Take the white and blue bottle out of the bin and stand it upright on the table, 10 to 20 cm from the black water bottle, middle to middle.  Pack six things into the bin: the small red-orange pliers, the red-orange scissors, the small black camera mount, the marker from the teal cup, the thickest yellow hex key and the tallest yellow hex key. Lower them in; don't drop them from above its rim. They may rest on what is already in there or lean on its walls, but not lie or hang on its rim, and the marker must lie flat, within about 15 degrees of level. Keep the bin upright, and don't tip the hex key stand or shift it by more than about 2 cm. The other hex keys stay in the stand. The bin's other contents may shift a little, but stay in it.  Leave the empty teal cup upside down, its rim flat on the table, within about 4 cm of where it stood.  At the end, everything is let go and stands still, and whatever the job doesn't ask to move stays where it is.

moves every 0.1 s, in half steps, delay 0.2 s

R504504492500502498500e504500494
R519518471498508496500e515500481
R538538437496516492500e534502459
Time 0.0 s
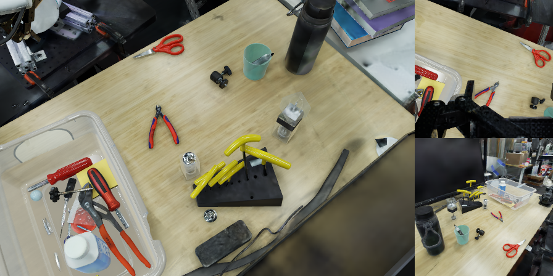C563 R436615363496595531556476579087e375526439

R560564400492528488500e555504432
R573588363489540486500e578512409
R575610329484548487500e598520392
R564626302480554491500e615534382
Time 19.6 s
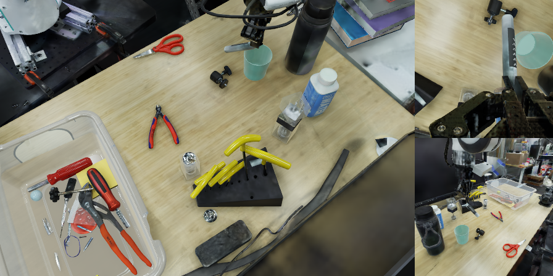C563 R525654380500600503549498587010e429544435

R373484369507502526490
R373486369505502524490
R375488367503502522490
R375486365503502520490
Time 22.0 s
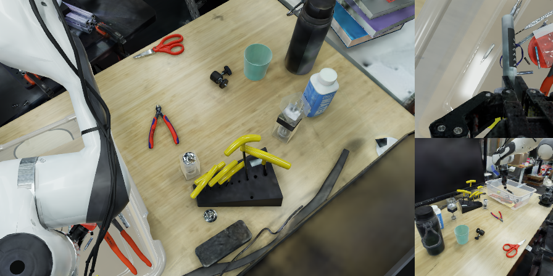C563 R432688274478596516552498585010e421587375

R506520488
R502508488
R498498490496504502490
R498494490496504502490
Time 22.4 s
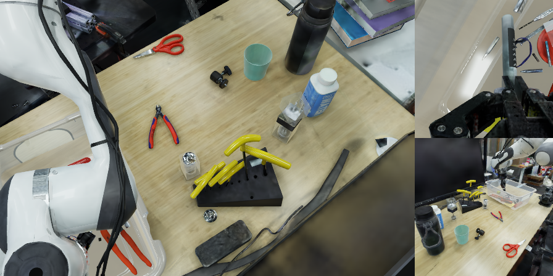C563 R433693273477596516551498586010e421591374

R498494492496504502526
R498494494498504502526
R498496496498504502525
R498496496498504504517
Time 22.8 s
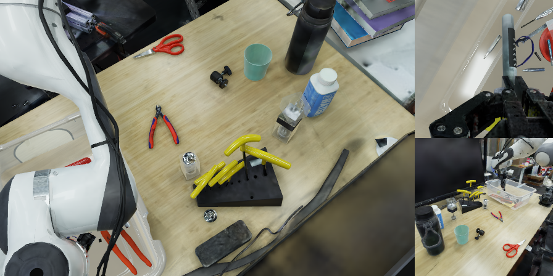C563 R433693273477596515551499586018e420592374

R498498500500504504508
hold
R496500502
R494500502
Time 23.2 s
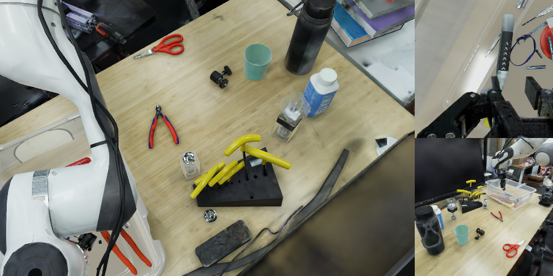C563 R434692272478596514552500585036e420592373

R494500504
R496498504
R498498504
hold
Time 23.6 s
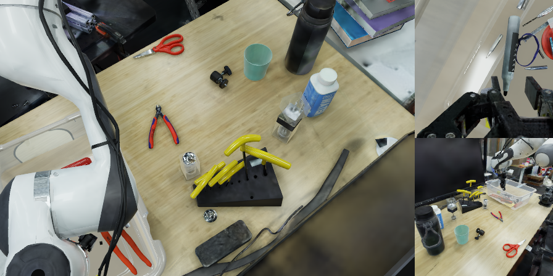C563 R433693272476596515552500585036e420593373

R500474502
R500452500
R512430506494488490500
R521412515491478482500
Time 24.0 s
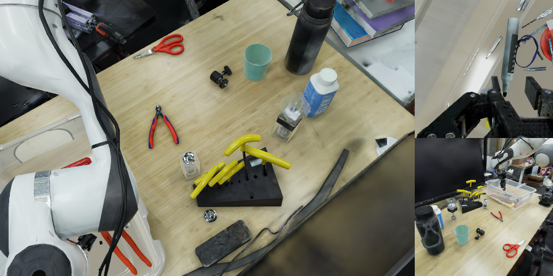C563 R433691272476596515552500585036e420591374

R554394542487462469500
R585382573485450461500
R614384605490446458500
R629390627494446456500
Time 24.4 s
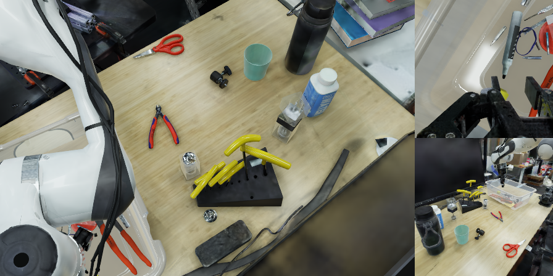C563 R440678269483598505540503592036e421580379

R633402635496448454500
R629412631498450454500
R625420627498452456509
R623426621500454456509
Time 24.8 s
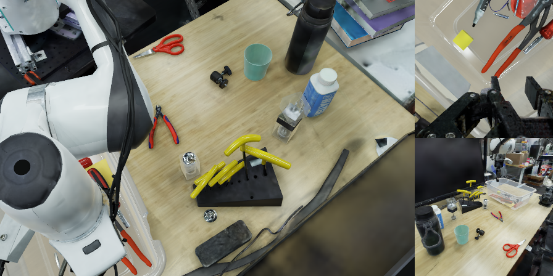C563 R462661283502600500515500599036e422561391

R625430619500454458507
R630434615500454458500
R632440611502452456500
R634446609506450454500
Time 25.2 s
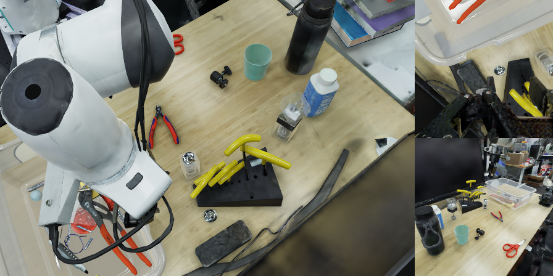C563 R484649299521598504491498600045e419552398

R624460603510446452500
R614470597514442451500
R579486567514450458500
R553500538513458464500
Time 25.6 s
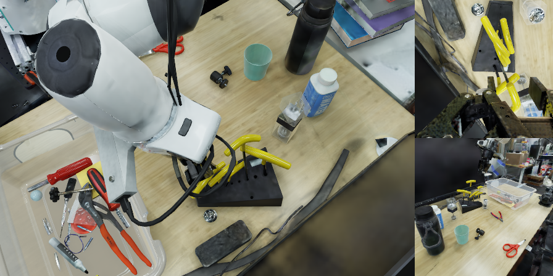C563 R506642315540590517465498594044e418550400

R528510511507474476500
R514514499505484484500
R510510496500492490500
R508506500500494492500
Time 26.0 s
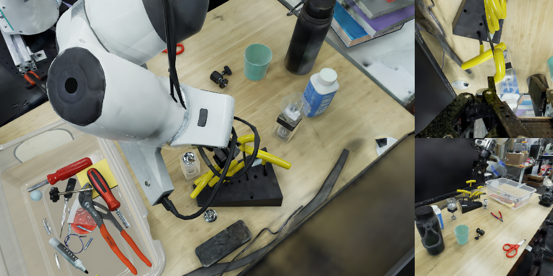C563 R512641320547584529450498587044e418552397

R508502502500496492500
R506502504500496492500
R502504502
R498506500
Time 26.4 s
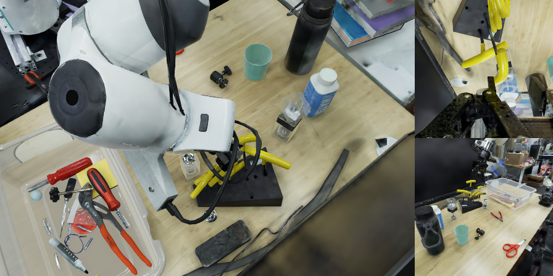C563 R513641320548583530448499586044e418553396

R496504500
R496502502
hold
hold
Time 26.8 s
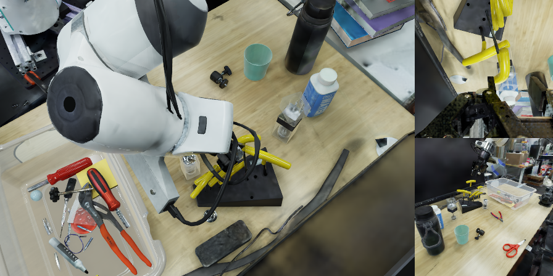C563 R513642320549582530448500585044e418553396

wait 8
R512514504
R524532507
R532546511
R538558507
R538558503
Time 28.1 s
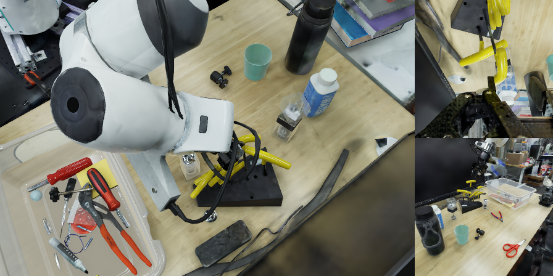C563 R514644322549581532447499585044e419554396

R536554499
R526538493
R520524489
R517514487
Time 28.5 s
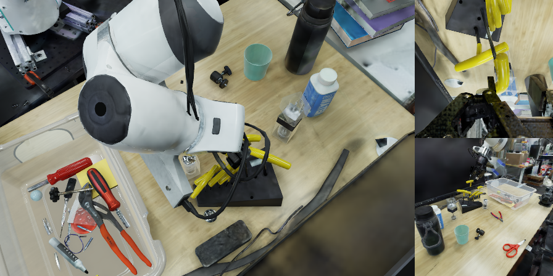C563 R518651325548582532447498585044e422555396

R515510487
R515508487
R515508487
R512508488498502498460
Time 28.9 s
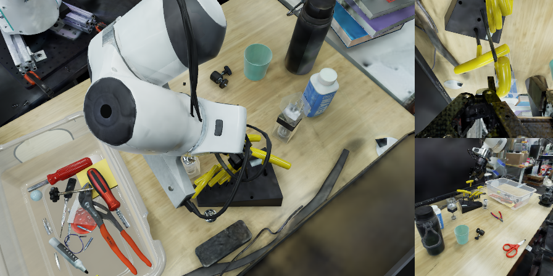C563 R518651324548582531447499585044e422556396

R510508490498502500460
R506506490500502500460
R504502492500500500467
R502500496502500500476
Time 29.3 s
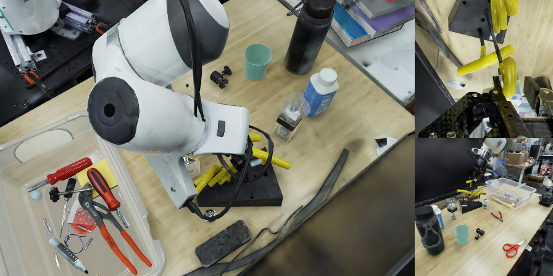C563 R519653323549582529448500586023e422557396

R498500502502500500484
R498500504502500502484
R498500504502500502484
R498500504
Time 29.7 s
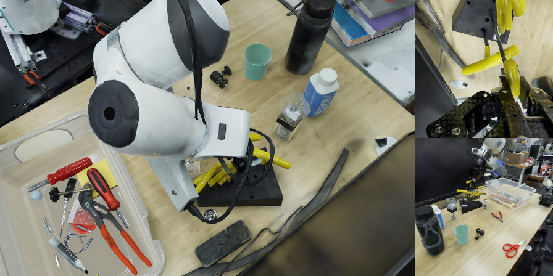C563 R520652322549582529448500586016e423557395

R498500504
R498500504
R498500504
R498500504
R498500504
R498500504
R494480506
R490460506
R488436506
R484416505
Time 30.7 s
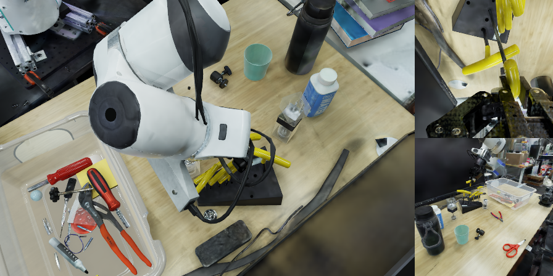C563 R520652323549582530448499586016e422557395

R478388507
R472368509
R466350507494508502490
R462340505490514504490
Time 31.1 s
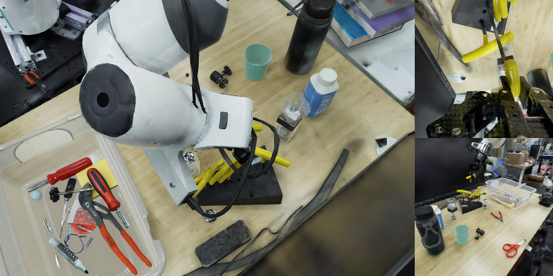C563 R519640324548582532448498585016e420553397

R442336492484532511490
R423338483479546517490
R385374478477560523490
R357408474475566523490
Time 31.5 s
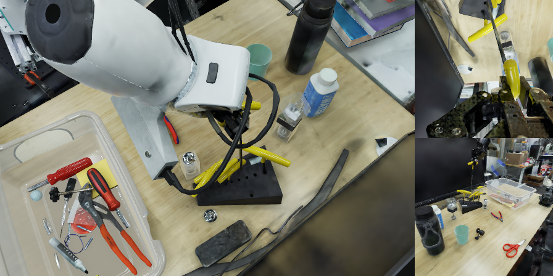C563 R513616321546586521459500591016e413544404

R333464483477566523490
R320504495479564523490
R318542505483558519490
R324564509485552517490
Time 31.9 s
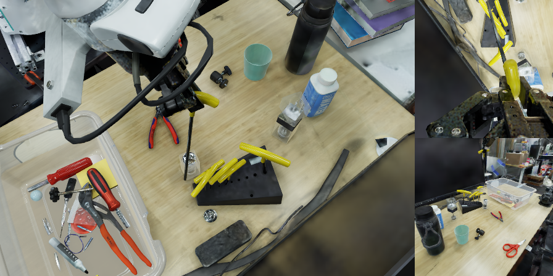C563 R491606314534594497491506599016e403535415

R336584510487550518490
R346596506487550518490
R360606501489552518490
R368612495489552520490
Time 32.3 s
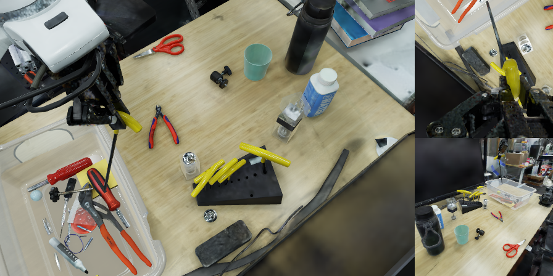C563 R464618311517597485518512598016e394530421

R376616489491556522490
R383620481493558522490
R395622472495560524490
R405626462499564526490
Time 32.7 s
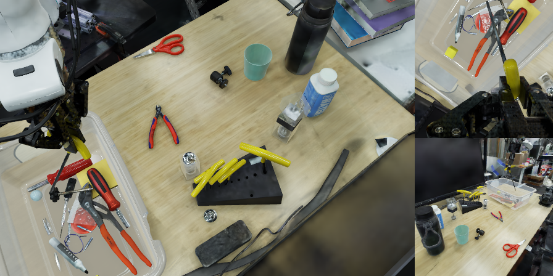C563 R443636310497598482544518588016e393530420

R442602458499554522490
R472576453499542518490
R508550442498524512490
R531536433496512506490
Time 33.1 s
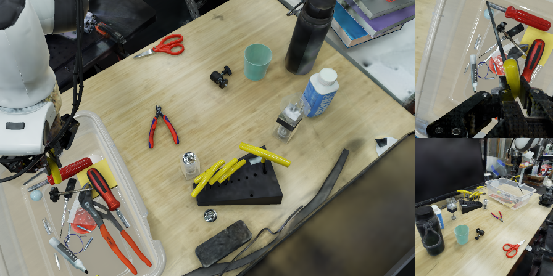C563 R430654307480597487566523571016e400535413

R543534430
R549538432
R551542432
R551544432
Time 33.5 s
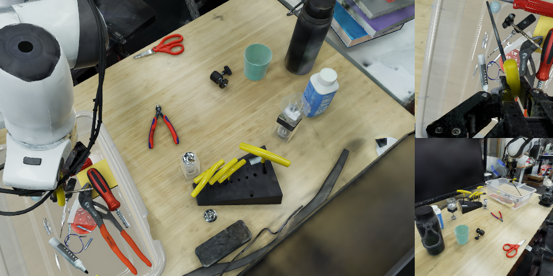C563 R433660298475596487569527567016e409542405

R551546432
R549548432
R547552432
R545560432502496494490
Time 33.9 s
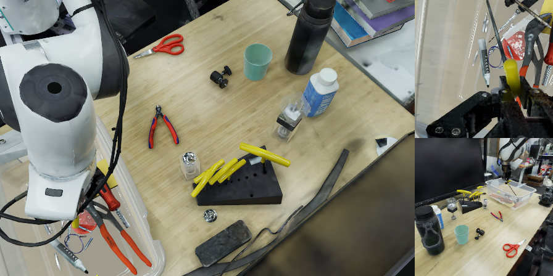C563 R439667290474596487570528566016e416550398

R543566434502494494490
R541570436502494494490
R536576439502494494490
R532578443502494494490
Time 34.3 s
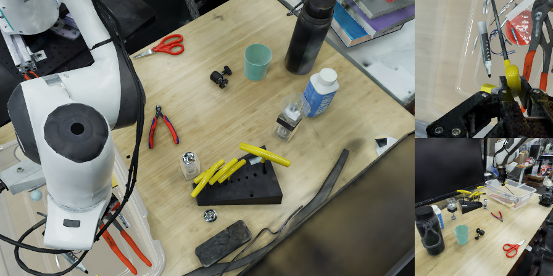C563 R443675282474596487570528565016e420560390

R528580447502494494490
R524580449502494494490
R522574457502494494490
R519566463502494494490
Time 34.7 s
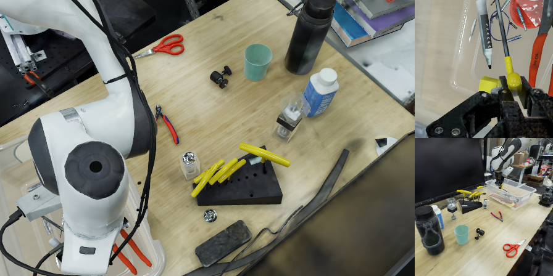C563 R446686275474596487570528566017e423571384

R517554469502494494490
R517550473500496492490
R515534479500494492490
R515520485500494492490
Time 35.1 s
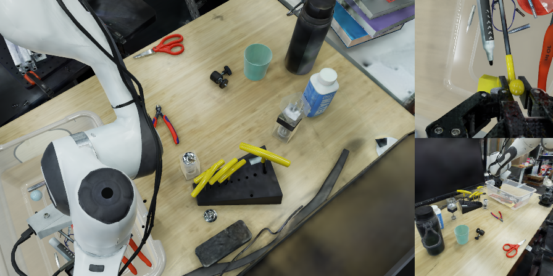C563 R446694271473595487570529566017e424579380

R514510489500494492490
R514504491500494492490
R514502493500494492522
R514502493500494492522
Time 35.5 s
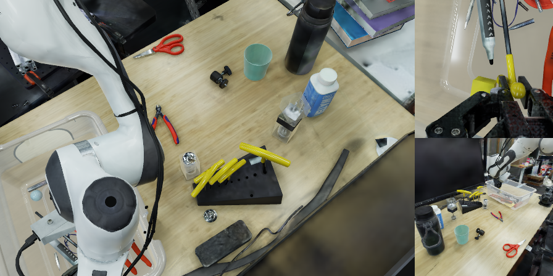C563 R446696270473595487570529566017e424582379

R514502493500496492522
R508500492500496494516
R504500494498498498507
hold
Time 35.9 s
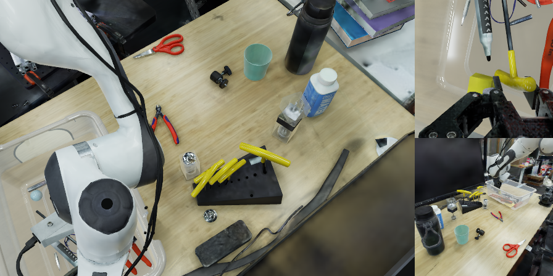C563 R448697270476596488570526567039e423583378

hold
hold
hold
R500474504
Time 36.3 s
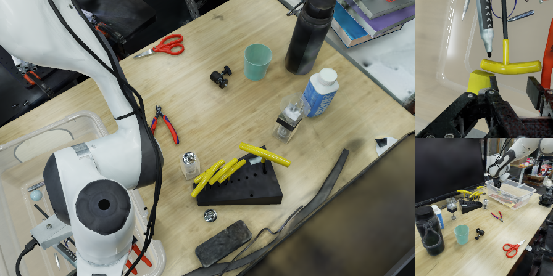C563 R448697269477596487569526567039e423583378

R502450504
R504412506500498500500
R504380512500496498500
R515352533500492492500
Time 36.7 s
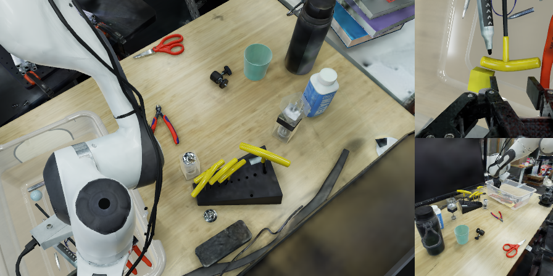C563 R450694268478596486569526567039e423580379

R524336555498488488500
R543342588501484484500
R560354612501484482500
R579382631501484480500
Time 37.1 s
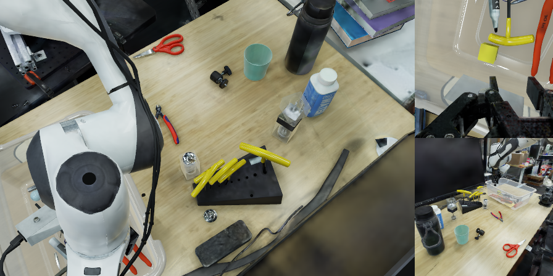C563 R456672267485597481566525571039e421569385

R591406642501484480500
R600434646499484480500
R604454644499484480500
R607470642499488482508
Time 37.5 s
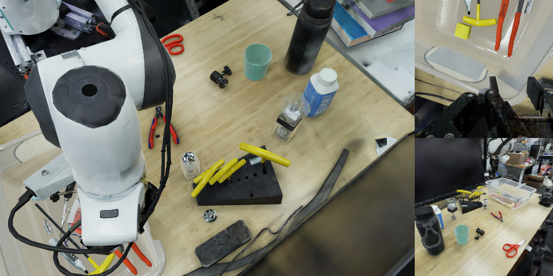C563 R473655282496597478562520576039e420555396

R609480638501490482508
R611488632499492482507
R613494628499492480500
R613504620499490476500
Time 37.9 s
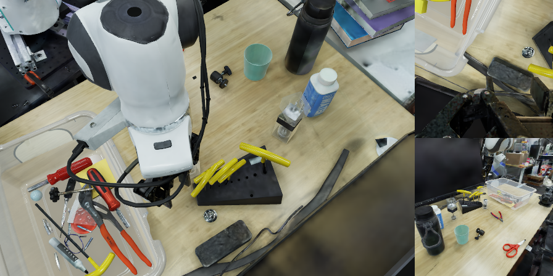C563 R493652301508597476556515582047e420548404

R616514615499486470500
R610530598499482464500
R607542586498476458500
R574548555497478462500
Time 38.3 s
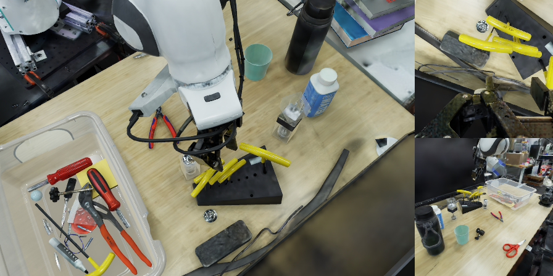C563 R516653317525594476550508586047e422548408

R543548526499480470500
R512534504499488482500
R498516496498494492500
R494504500
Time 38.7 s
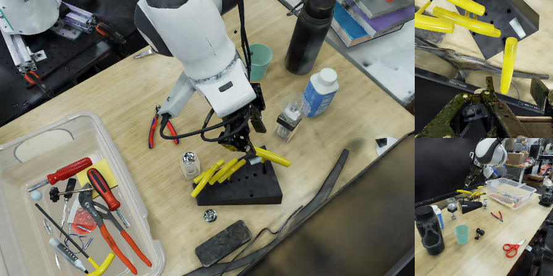C563 R527660324544587480541500591047e423550406

R498498508
R500498510
R498498510
R494498506
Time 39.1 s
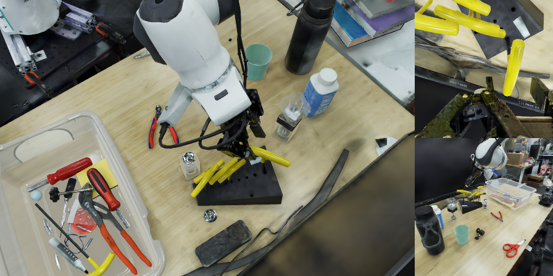C563 R527661324545587479541500591047e423551403

R492500504
R492500504
R494498504
R494496504
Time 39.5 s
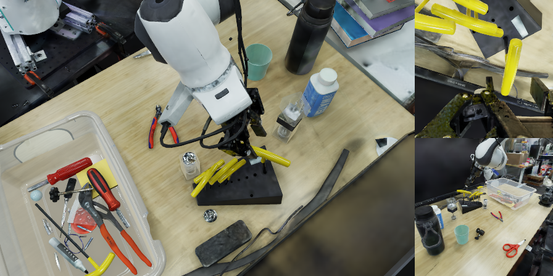C563 R527661324546587480540500591047e423551403

R496496504
R496496502
hold
hold
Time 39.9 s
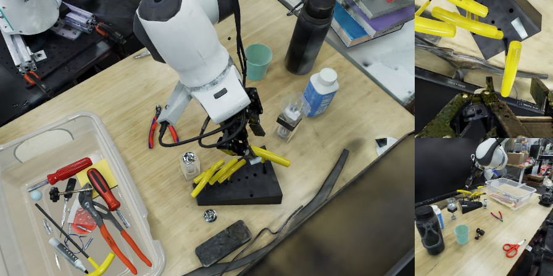C563 R526661324545587480540500591047e422550404

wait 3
R510518500
R520536499
R528550495
R535560487
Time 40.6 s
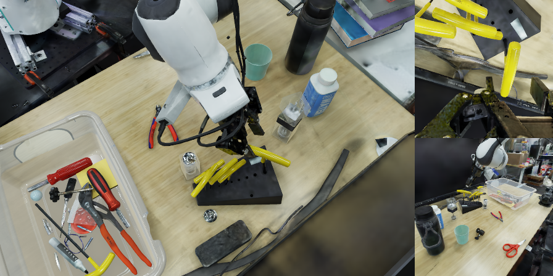C563 R526661325545587480540500592047e423551403

R539558481
R541554478
R537538479
R533524481
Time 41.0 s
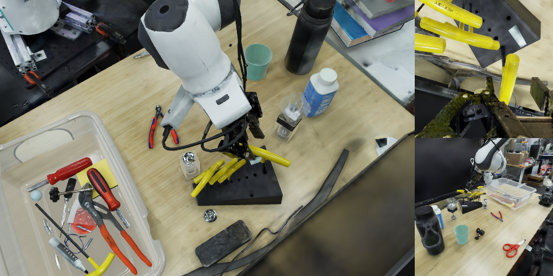C563 R528668325545587481540500592047e425554402

R527514483
R525508485
R523508487
R520508489
